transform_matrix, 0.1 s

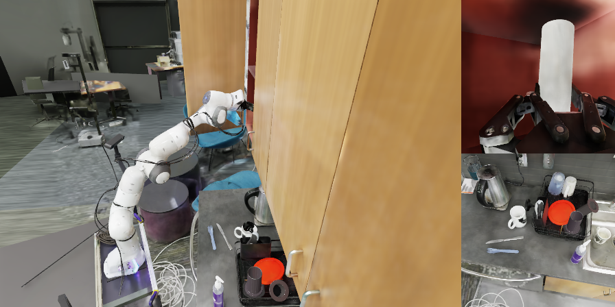R 830 84 673, 94 7 -34, -8 100 -1, 51. Camera 81 -1112 1205, 37 77 -51, 90 -43 0
matrix: -0.337 -0.079 0.938 0.830 -0.034 0.997 0.072 0.084 -0.941 -0.008 -0.338 0.673; gripper: 0.051

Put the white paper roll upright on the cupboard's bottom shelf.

matrix: -0.371 -0.065 0.926 0.845 -0.039 0.998 0.055 0.079 -0.928 -0.015 -0.373 0.633; gripper: 0.012
